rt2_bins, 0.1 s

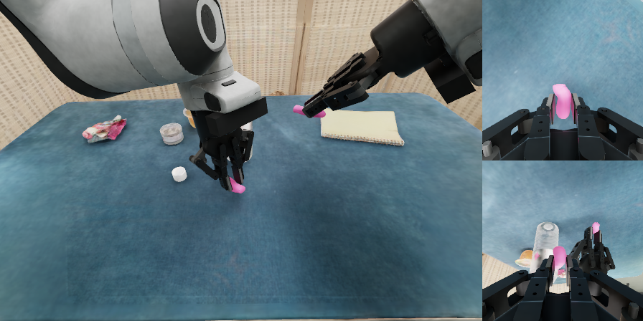R 419 -134 202, 25 62 -75, -93 37 0, 14. L 386 11 64, -18 -16 -97, -66 76 0, 21. Camera 93 -17 375, 74 2 -67, 0 -100 -3

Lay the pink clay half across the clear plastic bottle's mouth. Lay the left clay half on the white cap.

0 133 135 137 128 128 128 254 130 139 128 128 128 128 255
